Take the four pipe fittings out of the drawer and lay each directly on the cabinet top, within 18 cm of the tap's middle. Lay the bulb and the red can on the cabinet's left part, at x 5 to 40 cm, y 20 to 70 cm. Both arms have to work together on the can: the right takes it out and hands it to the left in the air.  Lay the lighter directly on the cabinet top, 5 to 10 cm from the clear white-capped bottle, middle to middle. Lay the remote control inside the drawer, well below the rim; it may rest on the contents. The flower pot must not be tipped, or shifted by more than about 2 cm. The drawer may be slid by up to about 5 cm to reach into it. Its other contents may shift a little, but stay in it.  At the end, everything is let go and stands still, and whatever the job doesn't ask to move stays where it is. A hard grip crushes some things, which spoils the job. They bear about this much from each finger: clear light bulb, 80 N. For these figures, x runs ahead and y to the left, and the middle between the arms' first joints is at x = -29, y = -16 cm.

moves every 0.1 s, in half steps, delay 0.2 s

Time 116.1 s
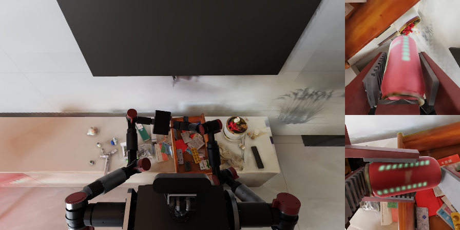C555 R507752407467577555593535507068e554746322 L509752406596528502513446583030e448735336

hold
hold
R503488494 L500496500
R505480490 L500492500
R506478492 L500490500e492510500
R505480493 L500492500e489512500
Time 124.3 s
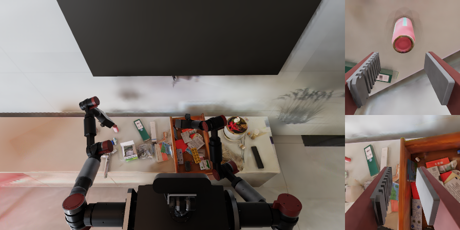C555 R510741403469578554595529513023e554740328 L393786431528594517432506573045e398722353

R505536528511470471500e518504511
R507542531510468469500e522504512
R511548533510464466500e524504514
R517552536510462464500e525504512
R520556536508462465500e525504512
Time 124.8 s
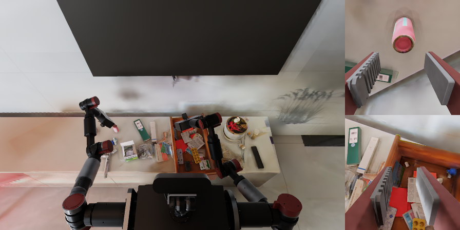C555 R511750410474580554591502541023e559741331 L393786431528594518432506573045e398722353

R524560538508460465500e528504512
R528562536507458463500e529504514
R533564535506460462500e528502512
R537564534504462463500e528502512
R541562533504462466500e528502512
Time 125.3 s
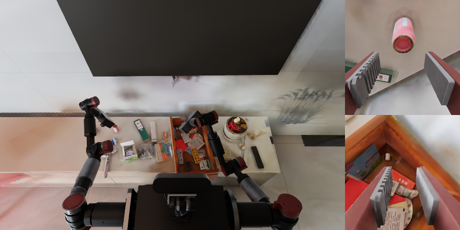C555 R516766420482584552563470571023e566742334 L393786431528594518432506573045e398722353

R544562530501464469500e528502510
R547560527500466470500e525500509
R546554526501468472500e524500508
R544550521499472476500e522502507
R540544517499476479500e520500506
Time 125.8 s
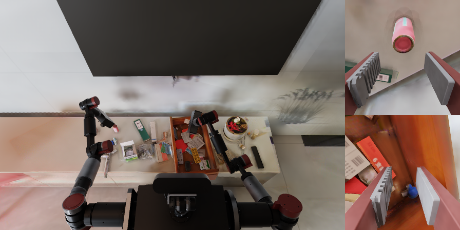C555 R527783427491587549523454586023e572742337 L393786431528594518432506573045e398722353

R536536516499480482500e517500506
R531530512499484484500e513500505
R524522508499488490500e511500503
R514512503499492496500e507502502
R506504503e503500500
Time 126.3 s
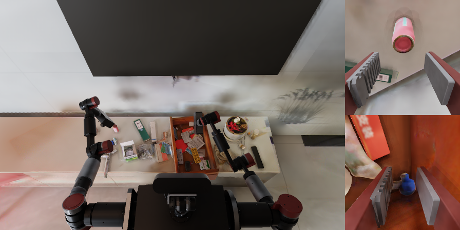C555 R536793431497588547498453588023e577742338 L393786431528594518432506573045e398722353

hold
hold
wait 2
R500508508
R501514518
R502514520501500499500
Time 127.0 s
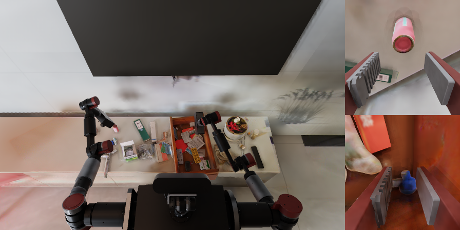C555 R538794432497589546495454588023e577742339 L393786431528594518432506573045e398722353

R501516516
R502520514
R504514510
R503508506e489500497
R504506504e487500495
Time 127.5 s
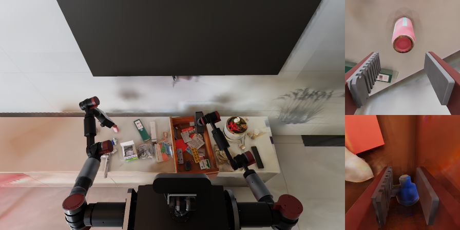C555 R538799436497589546495454588022e576740340 L393786431528594518432506573045e398722353

R504508502
R504506502
R504504502
R501504501
R501506501
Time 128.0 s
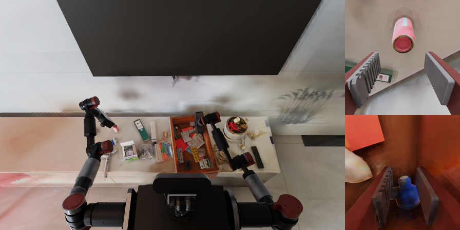C555 R539800437497588547494453588022e575740339 L393786431528594518432506573045e398722353

R501504501500502500493
R501502501500502500493
R501502499500500500488
R501502499500500500489
R500502500500500500490
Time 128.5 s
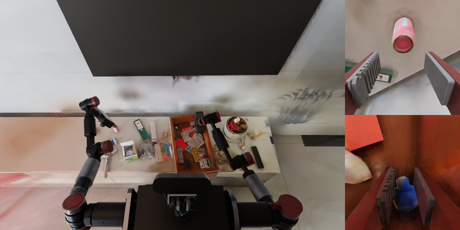C555 R539800437497588547495453588018e575740339 L393786431528594518432506573045e398722353

R500500500500500500493
R501500499500500500493
R499490496
R495480491
R496484493
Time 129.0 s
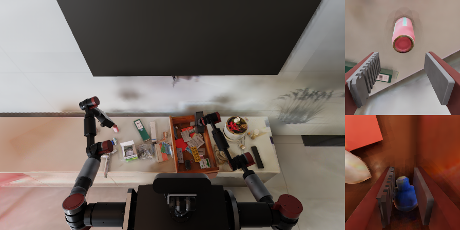C555 R539800437497588547495453588018e575740339 L393786431528594518432506573045e398722353

R496482493e488504492
R495476491e485504492
R495474491
R493474490
R493474490
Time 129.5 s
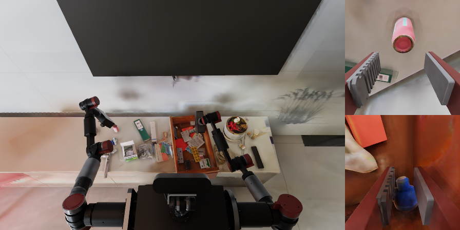C555 R539795435498588547495453588018e574741338 L393786431528594518432506573045e398722353

R496484493
R499494499
hold
hold
hold
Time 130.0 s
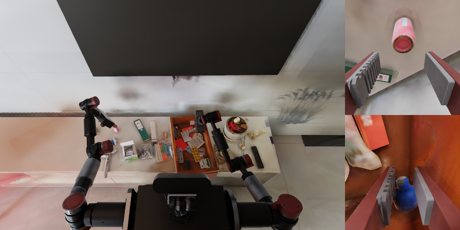C555 R538791433498588547495453588018e573742337 L393786431528594518432506573045e398722353

R497498500e500500500
R493494498500504503490e497500500
R487490495500510508490e494502497
R482486492501514513490e495504494
R478480491502518514490e495504494
R474478486501524518490e492504494
R469474485501526521490e489504494
R467470485501528524490e488504492
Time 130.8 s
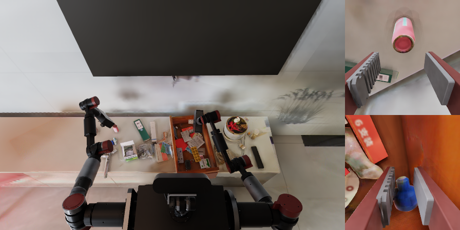C555 R534787432495587548512453587018e572742337 L393786431528594518432506573045e398722353

R464466482500530527490e486504491
R463464477499532528490e486504491
R464464476497536530490e485502490
R463462475496536531490e485504490
R463460472496536534490e485504490
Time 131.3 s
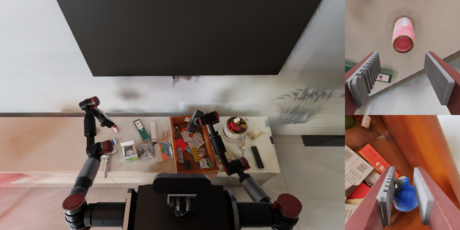C555 R525779427488585551548460578018e569743334 L393786431528594518432506573045e398722353

R464460473496536534490e485506487
R467460470495536532490e483504488
R469460469493536534490e485504487
R470460471493536534490e486504488
R473462471493534534490e486504488
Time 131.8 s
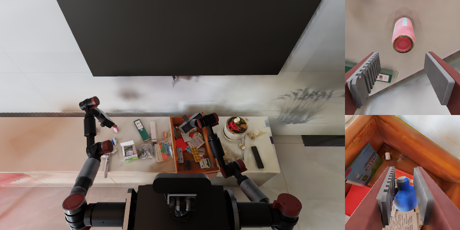C555 R516768420480583552582485556018e565744331 L393786431528594518432506573045e398722353

R476464471493532531490e486504488
R480468472492530529490e486504488
R481470474492528527490e488502490
R485474475492526524490e489502491
R488476478493522522490e492502491
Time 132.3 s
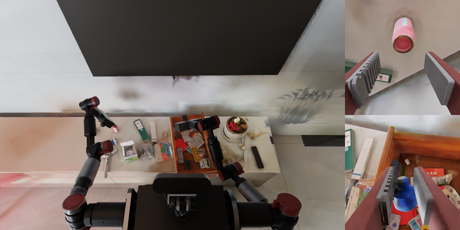C555 R510758412473579554595515527018e561745328 L393786431528594518432506573045e398722353

R488480481494518520490e493502493
R491484484495514515490e495500494
R493488490497510511490e496500496
R497492494497506506490e497500497
R497496497e499500499
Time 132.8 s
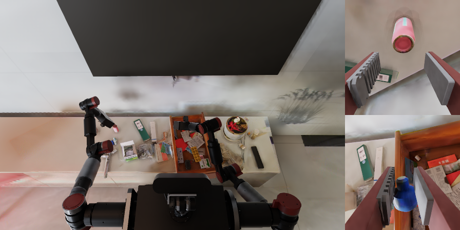C555 R507753407469577555594532508018e559746326 L393786431528594518432506573045e398722353

hold
hold
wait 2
L538502500500500492500e514512498
L639500494497498467500e547528495
L754488477490498439500e585544486
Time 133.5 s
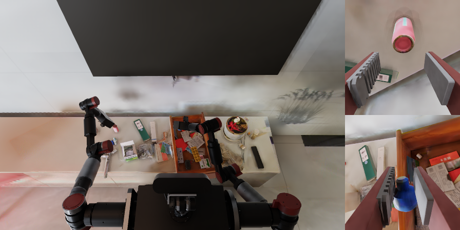C555 R507753407468577555594534506018e559746326 L394785432529594518432507573045e400723353

L826460449482500416500e616552475
L700468459489502447500e574534480
L693446441484504444500e580532472
L755394408471504418500e612536456
L752370386466510414500e622532444
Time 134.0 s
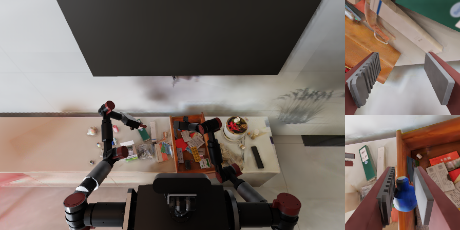C555 R507753407468577555594534506018e559746326 L452778423572568510445548569045e419732348

L671384405473508432500e595520450
L591424440480506458500e558510465
L534472474492504486500e522502488
L504494496
hold
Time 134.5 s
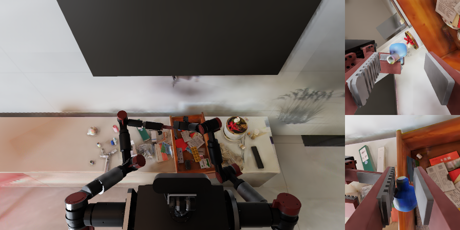C555 R507753407468577555594534506018e559746326 L497753403598519495487582555045e441737338

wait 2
L511502498
L524504494
L529502493
L524502494
L524504497
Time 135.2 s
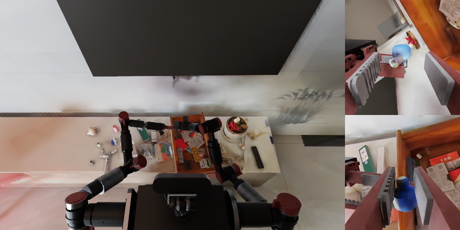C555 R507753407468577555594534506018e559746326 L500753402598519495487583555045e443737337

L528504498
L528504498e519488496
L528506498e519488496
Re492502491 L524502499
Re492502491 L513500499
